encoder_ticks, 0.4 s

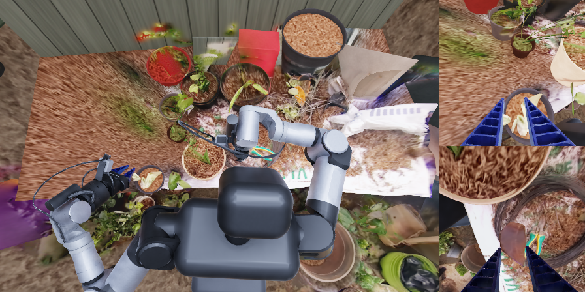R joints -87 -39 58 -106 -87 99 -89, 322 -33 178, 0 8 -100, 100 -10 -1, 36. L joints 39 37 62 -128 104 76 125, 231 411 211, 71 -34 -61, -34 -93 12, 30. Camera 14 42 1157, 32 1 -95, 3 -100 0
1053,1602,2709,844,1056,3174,1040,36,2491,2464,2752,595,3233,2910,3469,30

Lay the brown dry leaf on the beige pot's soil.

925,1745,2769,1022,1016,3126,931,34,2491,2464,2752,595,3233,2910,3469,30
